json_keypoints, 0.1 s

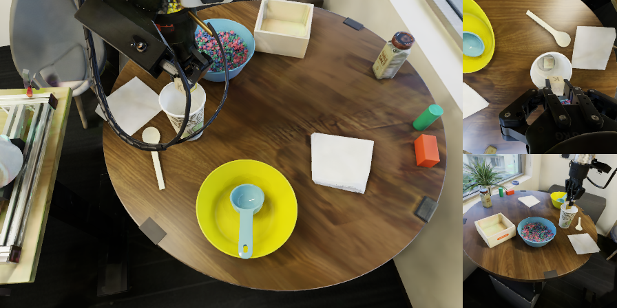R 542 -7 153, -2 3 -100, -72 69 3, 29. Camera 604 -373 563, 3 45 -89, 100 -7 0
{"arm": {"points": [544.4, -10.7, 272.5, 560.0, -24.2, 151.8, 524.6, 9.6, 153.4]}}

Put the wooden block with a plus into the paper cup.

{"arm": {"points": [537.0, -20.1, 285.6, 543.9, -26.9, 165.6, 529.6, -13.0, 165.7]}}
